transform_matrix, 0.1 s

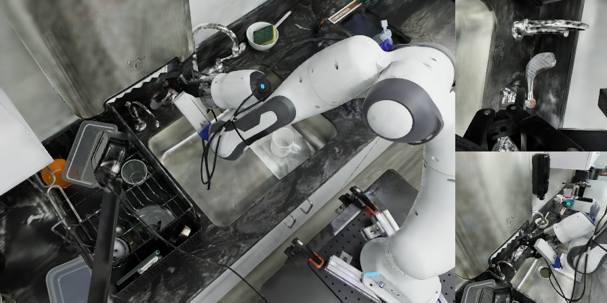R 732 173 315, 71 29 -64, 62 16 77, 76. Camera 146 469 1209, 34 -30 -89, -65 -76 1
matrix: -0.327 0.618 0.715 0.732 0.943 0.162 0.291 0.173 0.064 0.769 -0.636 0.315; gripper: 0.076

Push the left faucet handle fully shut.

matrix: -0.341 0.642 0.686 0.647 0.939 0.202 0.278 0.137 0.040 0.739 -0.672 0.347; gripper: 0.083
